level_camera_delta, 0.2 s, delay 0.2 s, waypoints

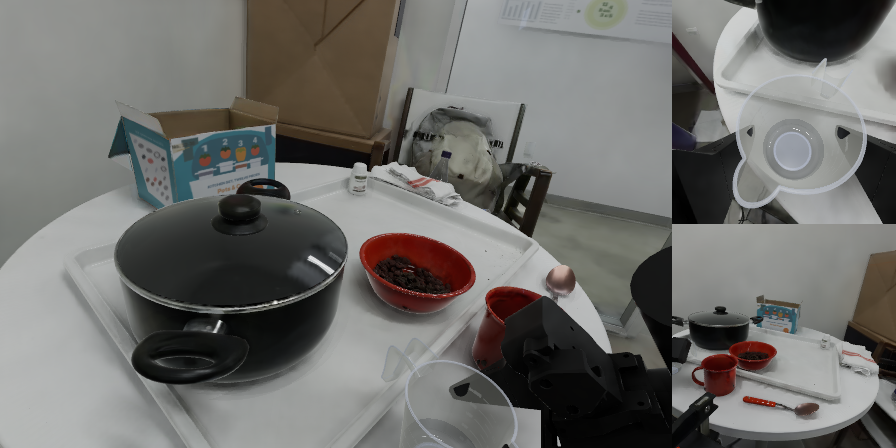R 122 262 181, -68 65 35, 47 2 88, 71. Camera 318, 5 45 89, 99 -11 0

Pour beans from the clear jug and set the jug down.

R508490495499500500514
